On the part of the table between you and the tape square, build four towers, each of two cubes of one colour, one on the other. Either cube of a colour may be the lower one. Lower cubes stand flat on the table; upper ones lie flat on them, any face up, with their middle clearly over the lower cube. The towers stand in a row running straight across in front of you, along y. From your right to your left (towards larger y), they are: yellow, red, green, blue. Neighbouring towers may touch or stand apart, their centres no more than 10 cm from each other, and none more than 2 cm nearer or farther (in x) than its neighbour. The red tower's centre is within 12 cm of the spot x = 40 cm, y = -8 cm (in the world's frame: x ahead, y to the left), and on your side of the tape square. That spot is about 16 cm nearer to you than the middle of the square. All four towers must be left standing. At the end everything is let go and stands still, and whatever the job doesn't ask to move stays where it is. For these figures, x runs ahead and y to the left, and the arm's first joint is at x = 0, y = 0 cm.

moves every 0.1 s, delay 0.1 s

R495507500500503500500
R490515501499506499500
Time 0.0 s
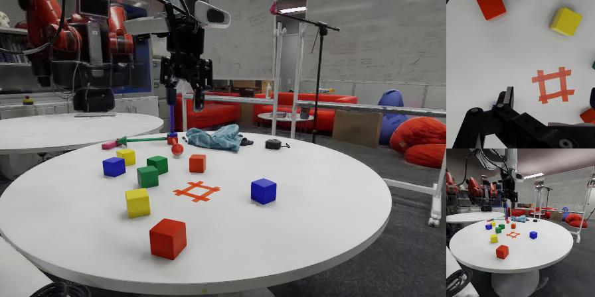C515 R480522399494600503428493569085e392412334

R482525502499508499500
R477532503499510498500
R474535503499510497500
R473536503499511497500
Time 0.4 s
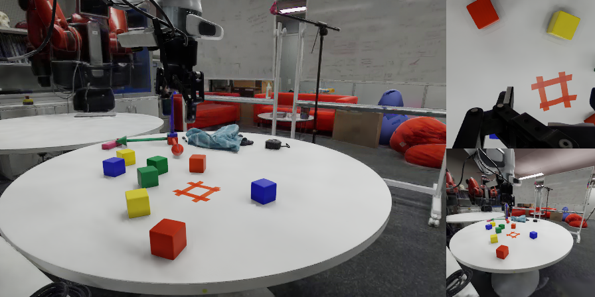C515 R475531399494600503434494575085e391412335

R473535502499511497488
R473535502499510497488
R474535501499510497491
R475536501498510497500
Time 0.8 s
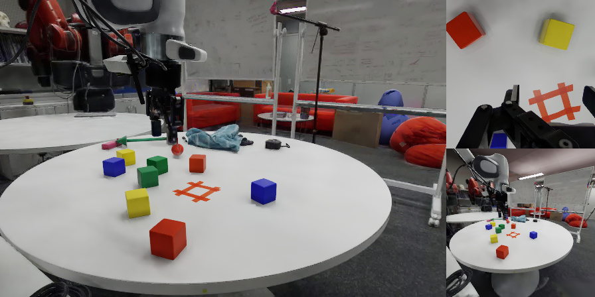C515 R467540399495600503441495580072e391412335

R475536502498511497500
R475536502498511497500
R483526502499508497500
R485524502499507497500
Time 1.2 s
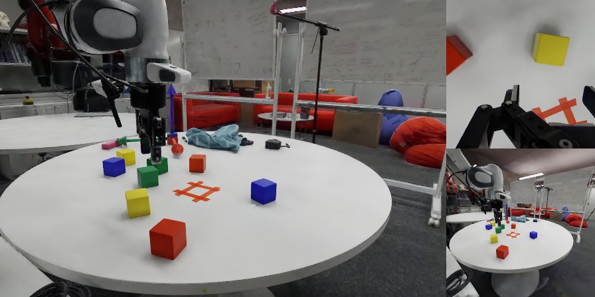C515 R459552400497600501450497586072e392413338

R487521502499506497500
R487520502499506497500
R490515502499505498500
R491514502499504498500
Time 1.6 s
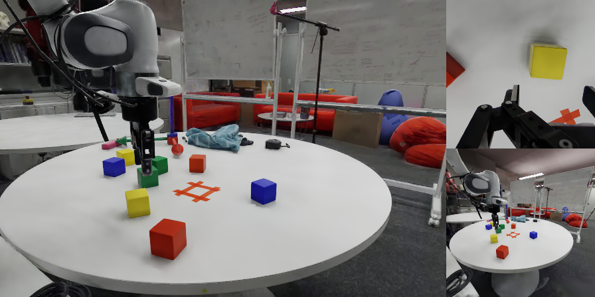C515 R455558400498600501454498589072e393413341

R493512502499504498500
R493511502499504498500
R493511502499503498500
R494510502500503498500
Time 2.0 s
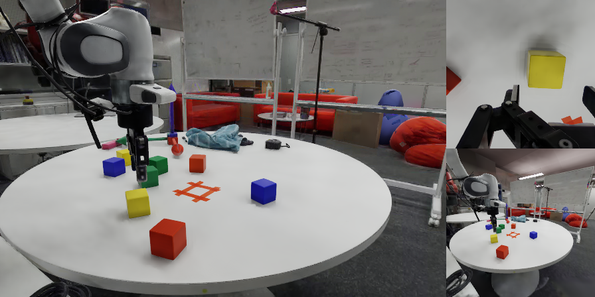C515 R452561400498600500457499590072e394414343

R494510502500503498500
R494509502500503498500
R495508502
R496505502
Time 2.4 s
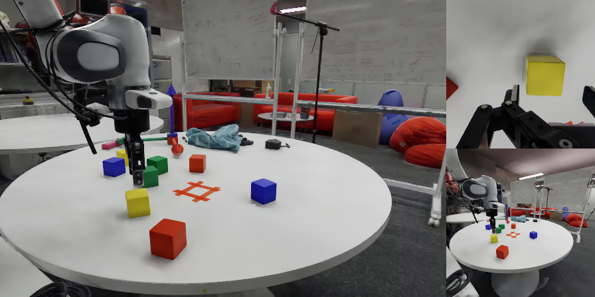C515 R451563400499600500459499591072e395414344

R498503502
R499502502
R500501502
R500501502
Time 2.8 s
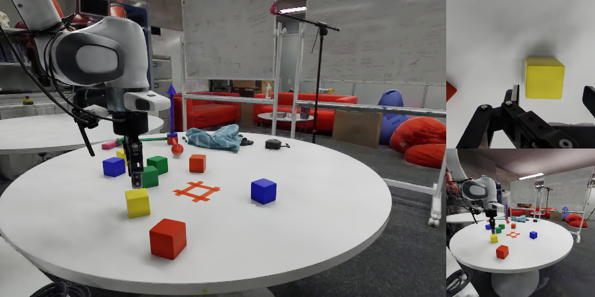C515 R451564400499600500459499591072e395414345

hold
hold
hold
hold
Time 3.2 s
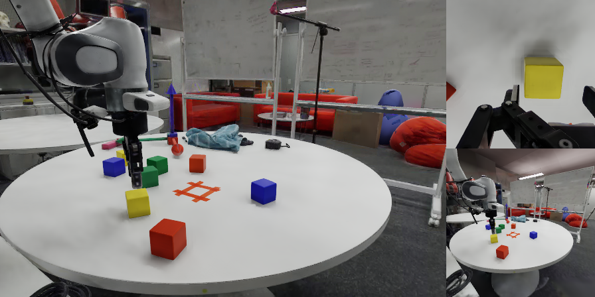C515 R450564401500600500460500592072e396414345

hold
hold
R501512499
R503525498499501500500
R503535498
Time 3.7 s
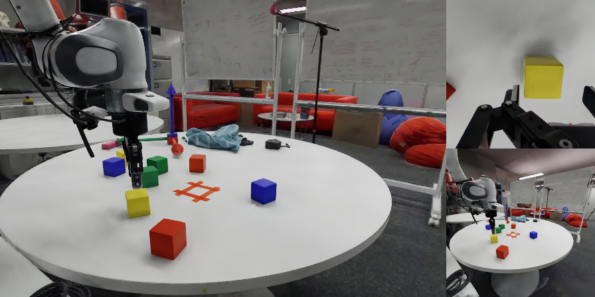C515 R450565401501600500460500592072e396415346

R503541499
R503535500
R504525502
R505514504501501501460
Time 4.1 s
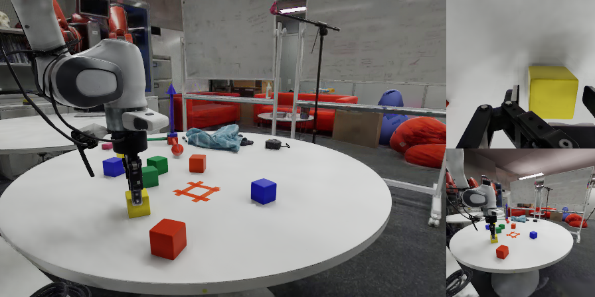C515 R450575399501600499460501592072e402417353

R506506505501501501460
R506502505501501501460
R506500504501500501460
R507491503501500501460
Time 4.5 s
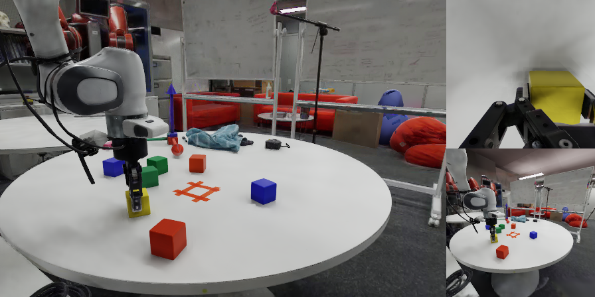C515 R450578399501600499461501592051e404419356

R508483502501500501460
R516473500501498501460
R523464496500495502490
R532465491500488502490
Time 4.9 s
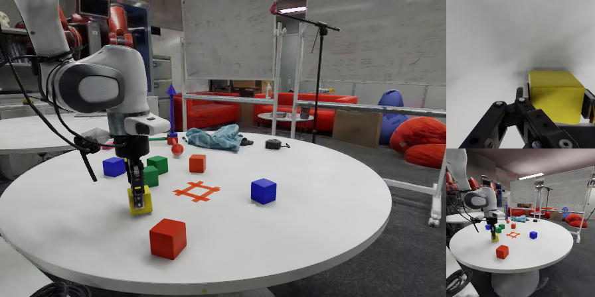C515 R452575401501600500460501592051e403418354

R540469487500481502490
R543479484499477502490
R544487484499475502490
R532493488499481502490
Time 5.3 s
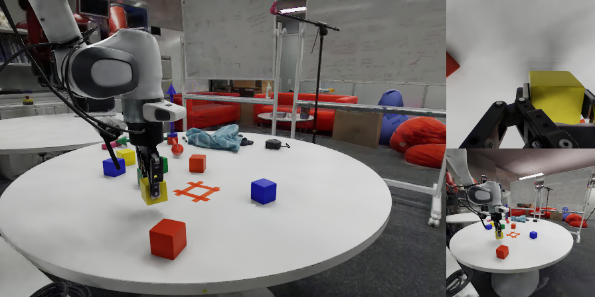C515 R461569398502600501447501585051e403417351

R530498491499483503490
R527503493499484503490
R527504494499484503490
R523504495499488503490
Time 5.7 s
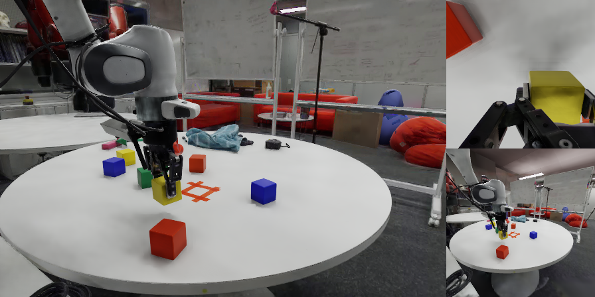C515 R469568396503600500433502574051e405418351

R519505496499489503490
R516506497499490503490
R514506498500490503490
R513506498500491503490
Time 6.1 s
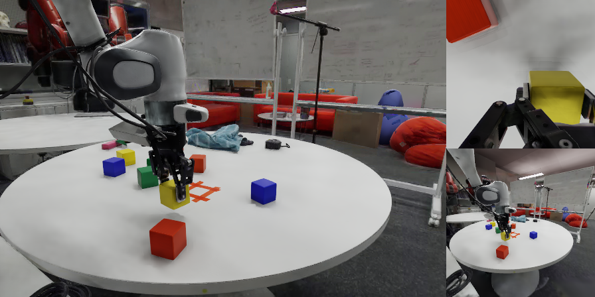C515 R474571395502600499425502566051e409420353

R513506498500492503490
R513506499501492503490
R513506500501493503490
R511504501501494502490
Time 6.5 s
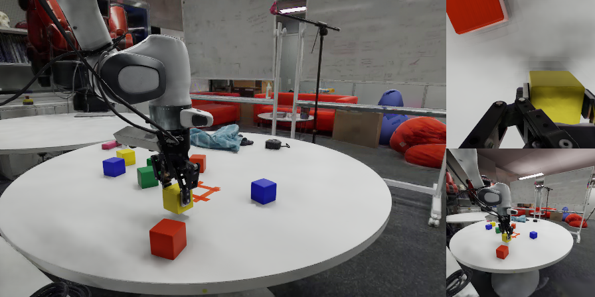C515 R475573394502600499421502562051e411421354

R509502502501496502490
R508500502501497502490
R507498502502498502490
R507498502
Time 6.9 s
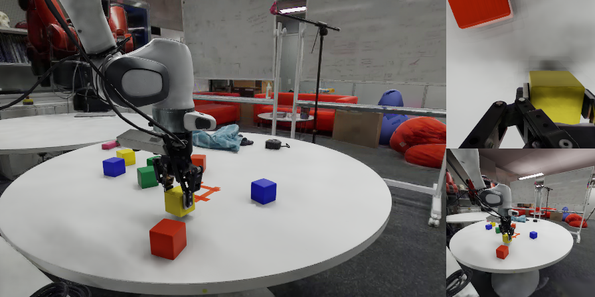C515 R476574394501600498420502559051e413422355

R506497502
R505498501
R503499500
hold
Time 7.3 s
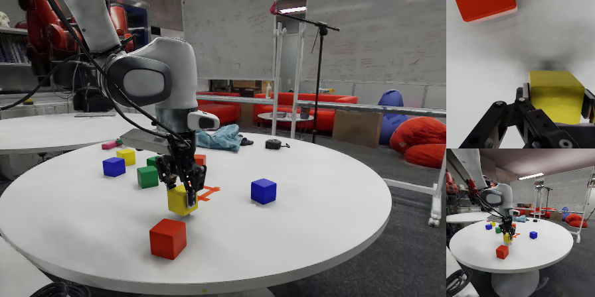C515 R478574394500600500419500559051e413422355

hold
hold
hold
hold
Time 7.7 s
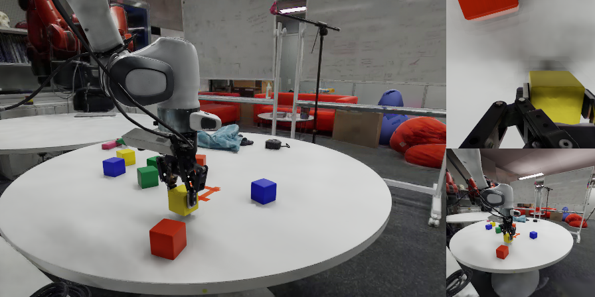C515 R478574394499600500419499558051e414422355

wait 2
R499504498
R497509497
R497512497
R498514498
R500512499
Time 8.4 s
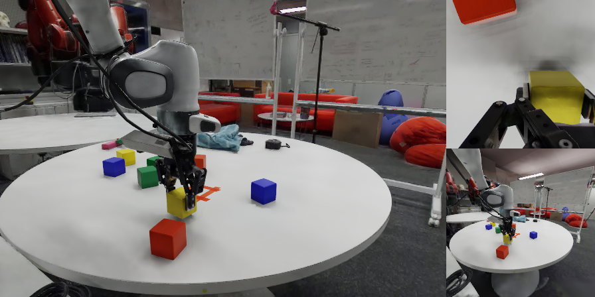C515 R477575394498600499419499558051e414423356

R502509500
R504505501501500497522
R505502501501500497522
R504492501501500497522
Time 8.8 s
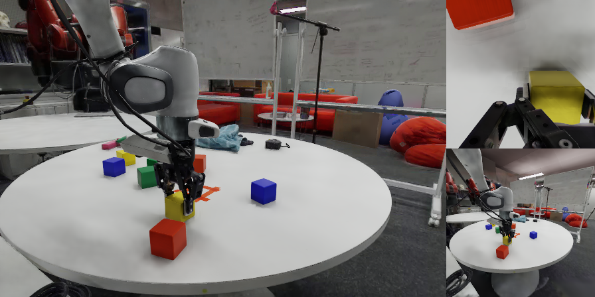C515 R476577393497600499419498558055e415423357

R504483501501500497514
R503466499501500498506
R501449496
R498447482500497499500
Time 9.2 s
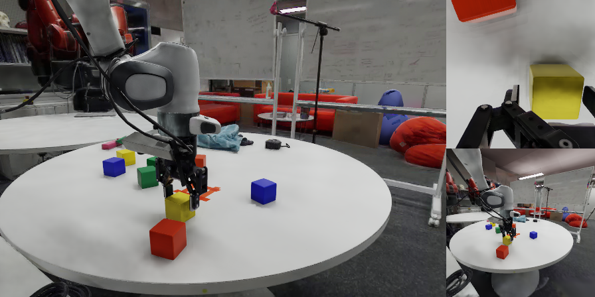C515 R478573395499600501419499558072e413422354

R497450468499494499500
R493465455499491499500
R490479446498490499500
R487488442498489500500
